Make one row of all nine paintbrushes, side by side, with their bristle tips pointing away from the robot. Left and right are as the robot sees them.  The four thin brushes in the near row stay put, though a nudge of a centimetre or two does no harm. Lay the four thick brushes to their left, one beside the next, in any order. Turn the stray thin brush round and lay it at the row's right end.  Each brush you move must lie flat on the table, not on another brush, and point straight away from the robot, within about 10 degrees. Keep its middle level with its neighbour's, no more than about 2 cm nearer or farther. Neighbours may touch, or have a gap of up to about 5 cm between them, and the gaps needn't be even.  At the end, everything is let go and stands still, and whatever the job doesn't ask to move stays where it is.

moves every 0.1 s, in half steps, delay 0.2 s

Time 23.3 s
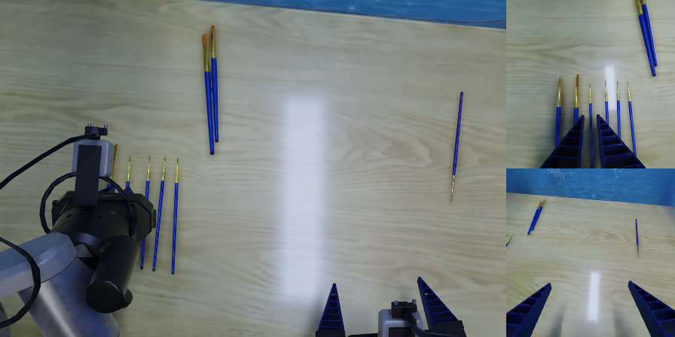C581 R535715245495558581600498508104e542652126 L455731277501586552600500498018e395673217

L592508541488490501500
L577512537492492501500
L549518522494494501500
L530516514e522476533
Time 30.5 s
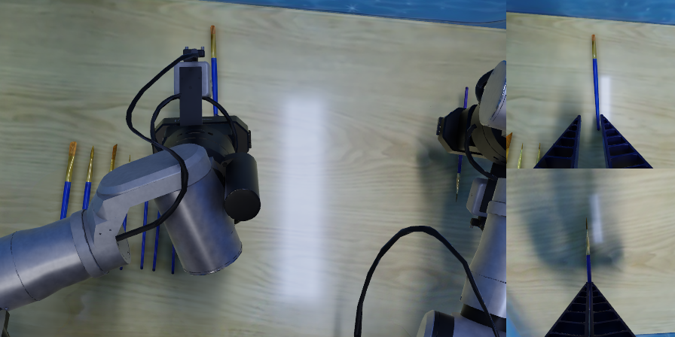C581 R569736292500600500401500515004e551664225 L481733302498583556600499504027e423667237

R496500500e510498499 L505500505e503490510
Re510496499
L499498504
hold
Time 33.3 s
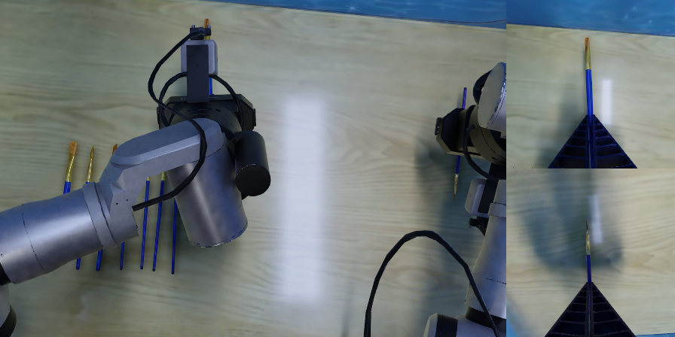C581 R568736292500600500401500512004e551664224 L481734309497582557600500505006e424662242

R415490478500430498497 L412488428499508506495
R412494477500424498497e503514475 L401496418499508508495
R419494478500424498497e514508480 L405494419501508508495
R429498477500422496497 L399502416499508508495
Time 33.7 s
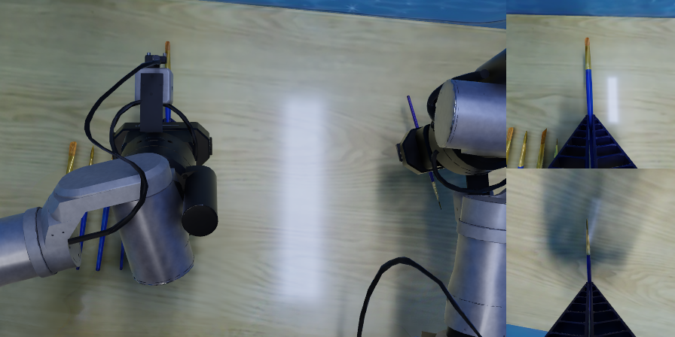C581 R553733288501600501405501469004e549668220 L465732298495582558600505502006e407663239

R431498480502424498497 L401504418499510508495
R433498480502426498497 L399512418499508508495e405488431
R435498482502424498497 L401516418499508508495e410484425
R435500482502424498497e519488508 L405528421497506506495
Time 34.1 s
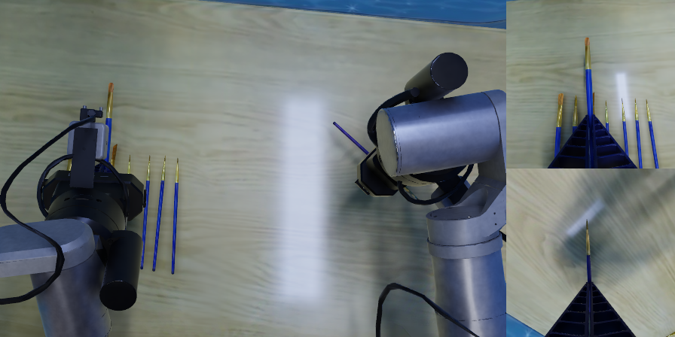C581 R537733284501600502436503423004e551669217 L444732282493581559599511496006e387662230

R437500484502424498497e522484511 L412536426497506506495
R439500483502422498497 L439540447
R434498484502424500497 L461542465
R436500486504426500497 L480530486
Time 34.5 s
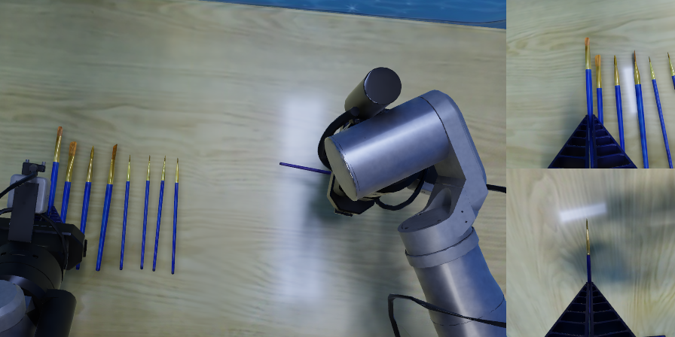C581 R524733280501600504488504401004e553667218 L425737268492581559598515492006e372657217

R434502486504424501497 L487524492
R432502484502424502497e494482529 L498512498500500500514e500508488
R429502483502424500497e488478534 L498508496500500500513e500506488
R434506484502424498497 L498502498500500500510
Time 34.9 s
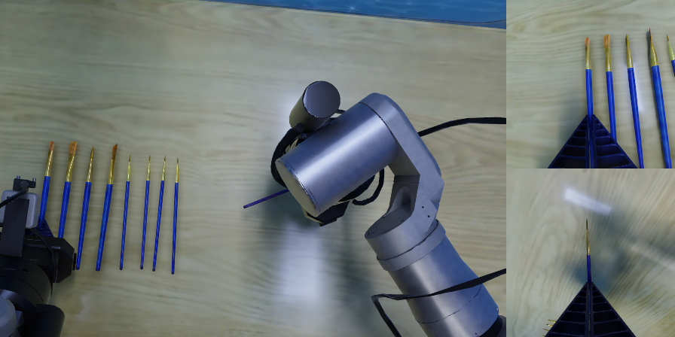C581 R510733276497600505543506410004e551666222 L422742265492581558598516491007e370657214

R427510481502426500497
R419512480502426502497
R415516478500424502497
R419520480500434502497
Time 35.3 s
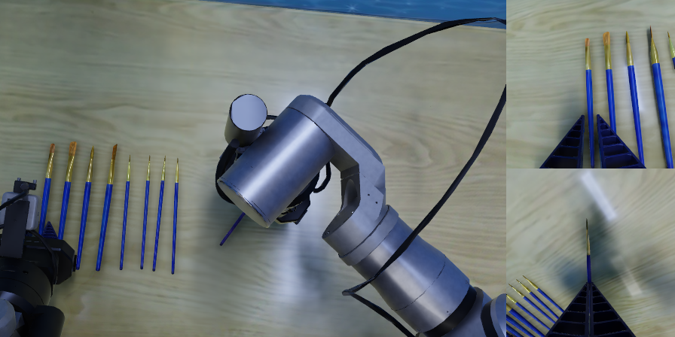C581 R495735272494600504584507447004e546663228 L422743265492581558598516491018e370658213

R427524481500444500497
R446530485500470500497e456488518
R459532491500492500497e467492512
R483528496
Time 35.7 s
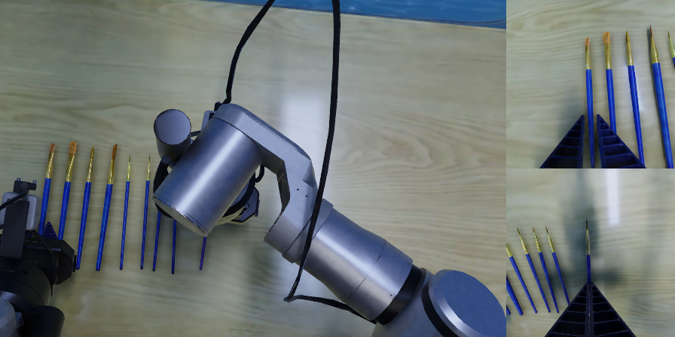C581 R479739268491600501599509488004e536661232 L422743265492581558598516491018e370658212

R490518497
R500510502500498498514
R498506500500498500512
R498502500500500500509
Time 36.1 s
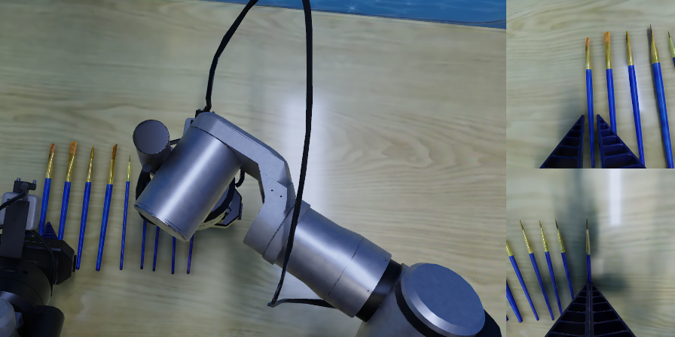C581 R476744267491600501599509490005e532660233 L422743265492581558598516491018e370658212

Re503492508
Re503492508
R504500501
hold
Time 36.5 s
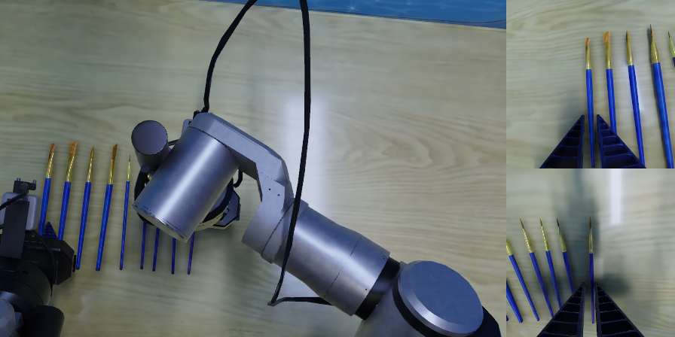C581 R475744267491600500599509490015e532660233 L422743265492581558598516491018e370657212

hold
hold
hold
R508472497 L500478500
R518444496 L500456500
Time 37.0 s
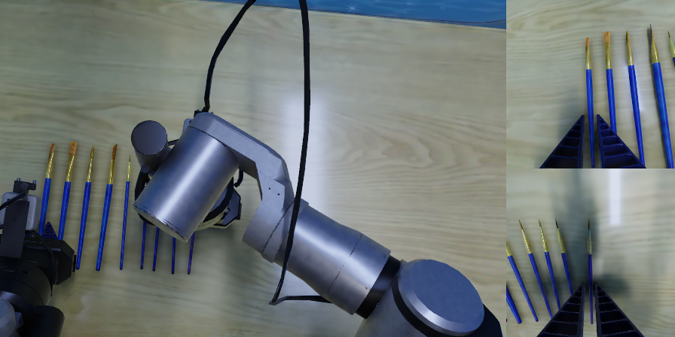C581 R475744267491600501599509491015e533659234 L422743265492581558598516491018e370657213

R553430485502498502540 L502438502502500500540
R587430473502498502540 L504430500502500500540
R600452465500500500540 L504444500502500498540
R587470469500500502540 L504462500502500498540
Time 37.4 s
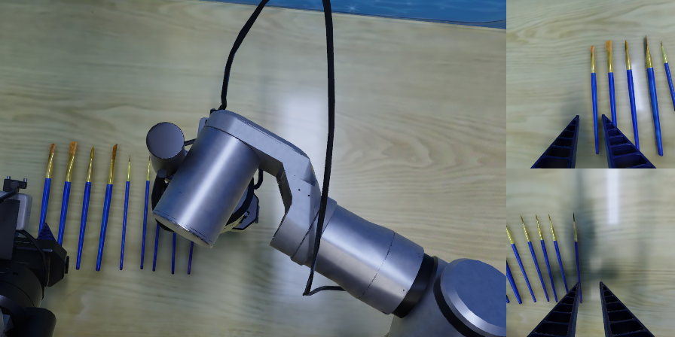C581 R484734265492600501599508490038e542658233 L421734264492581558598516491041e368654213

R564486476500500502540 L502482500500500500540
R542492485500498502528 L504492501500500500525
R515496490500498502512e524486497 L500498504502500500510e501504492
R504498498e511488505 Le499504492
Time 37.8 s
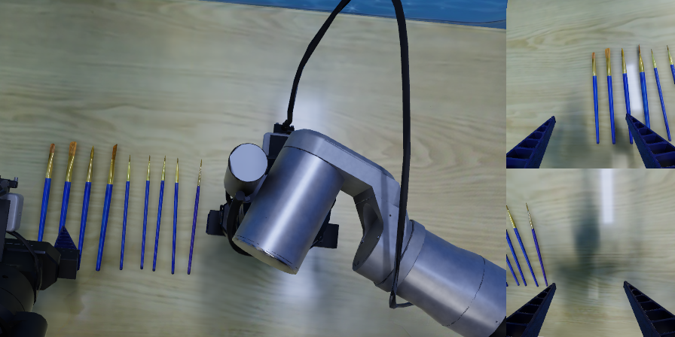C581 R501729259492600501599508490096e560656228 L421728263492581558598516492098e366652214

R496498500
hold
hold
hold
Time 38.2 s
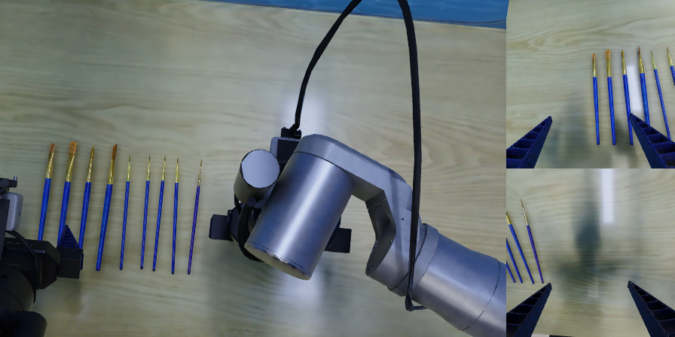C581 R503729258492600501599508491103e562654227 L421728264492581558598516491103e366652213

hold
hold
hold
hold
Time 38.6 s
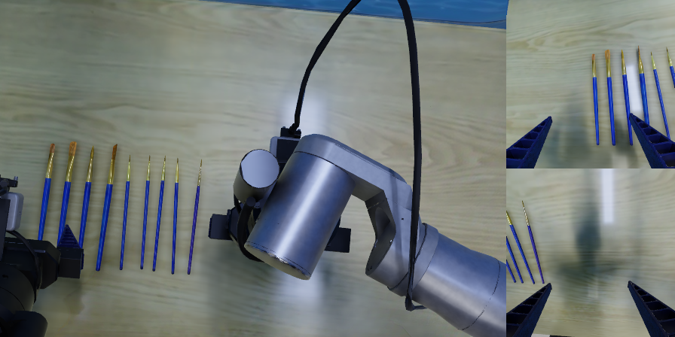C581 R502728258491600501599509491103e562654228 L422728264492581558598516491103e366652213

hold
hold
hold
hold
